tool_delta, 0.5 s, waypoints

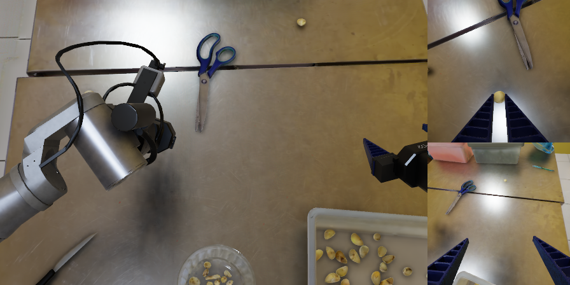R 302 632 291, -24 61 75, 96 4 27, 103. L -100 784 371, 15 85 51, 94 3 -34, 19. Camera 864, 2 92 40, 100 -2 0

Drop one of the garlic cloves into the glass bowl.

L402631392482479535493
